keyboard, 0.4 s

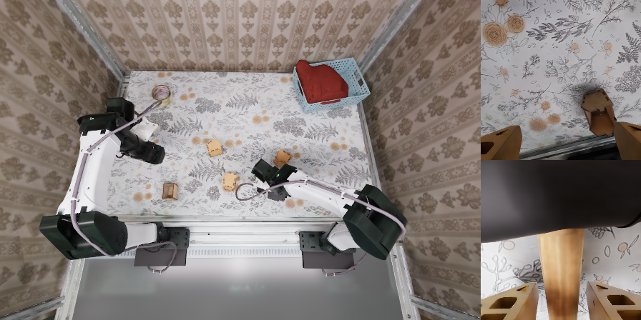R 161 824 170, 17 97 15, 27 -19 94, 32. L -307 677 253, 3 100 7, 96 -1 -27, 66. Camera 850, 1 94 33, 100 -1 0

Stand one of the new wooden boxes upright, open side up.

R> a2 r2 x1
